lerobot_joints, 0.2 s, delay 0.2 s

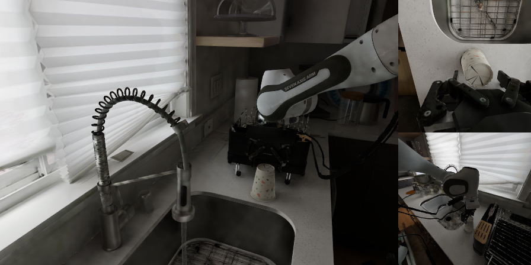R joints -37 4 3 -120 1 125 53, 466 -310 105, 0 0 -100, 100 4 0, 84. Camera 321 529 557, 41 -84 -36, -90 -44 0
{"j1.pos": -37.2, "j2.pos": 4.2, "j3.pos": 3.4, "j4.pos": -119.9, "j5.pos": 1.0, "j6.pos": 125.1, "j7.pos": 53.0, "grip.pos": 100}

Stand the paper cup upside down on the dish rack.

{"j1.pos": -37.2, "j2.pos": 3.6, "j3.pos": 3.6, "j4.pos": -120.7, "j5.pos": 0.8, "j6.pos": 125.7, "j7.pos": 53.2, "grip.pos": 79}
